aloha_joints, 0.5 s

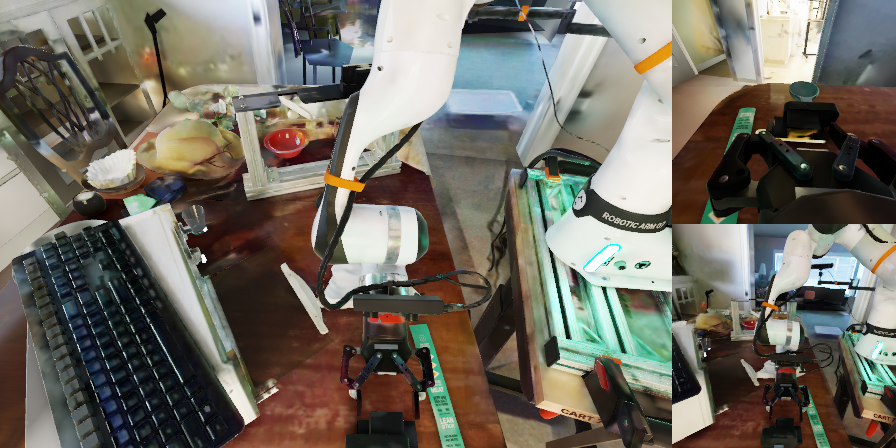R joints -5 54 29 -127 84 135 4, 305 383 40, -25 89 -37, 96 27 -1, 84. Camera 335 553 610, 21 -68 -70, -95 -30 0
[-0.091, 0.948, 0.498, -2.225, 1.457, 2.353, 0.063, 0.96]

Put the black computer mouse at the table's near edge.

[-0.195, 0.793, 0.434, -2.325, 1.328, 2.273, 0.141, 0.96]
